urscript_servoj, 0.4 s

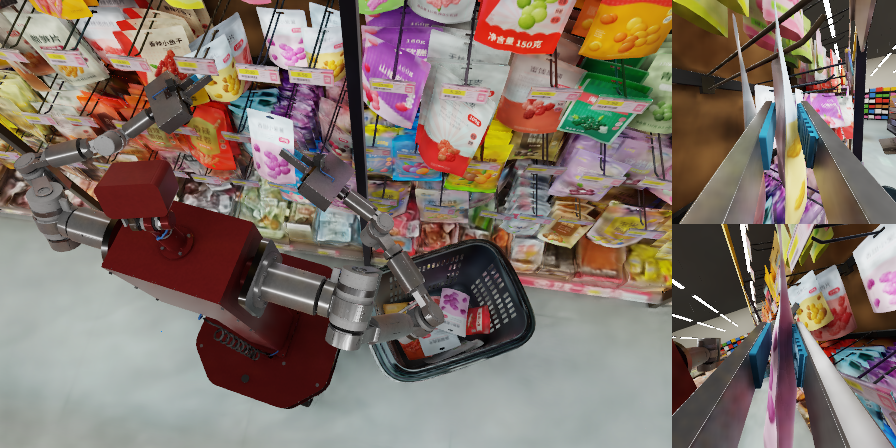R joints 118 -61 41 103 -25 25 -83, 319 -82 1046, 27 91 33, 90 -12 -41, 18. L joints 25 36 -19 -120 -121 -20 48, 441 181 1112, 63 -71 32, -74 -67 -2, 19. Torso joints 28. Base. Head 19 26. Camera -218 -476 2044, 35 20 -92, 31 -95 -9
servoj([2.0641, -1.0659, 0.7220, 1.7896, -0.4278, 0.4433, -1.4562]) # right
rq_move(193) # right
servoj([0.4407, 0.6270, -0.3232, -2.0909, -2.1053, -0.3425, 0.8436]) # left
rq_move(191) # left
set_torso([0.028])
set_base([0.000, 0.000, 0.0000])
set_head([0.3302, 0.4543])

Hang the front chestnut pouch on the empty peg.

rq_move(244) # right
servoj([0.4503, 0.6542, -0.3083, -2.0760, -2.0889, -0.3894, 0.8853]) # left
rq_move(238) # left
set_head([0.3295, 0.4569])
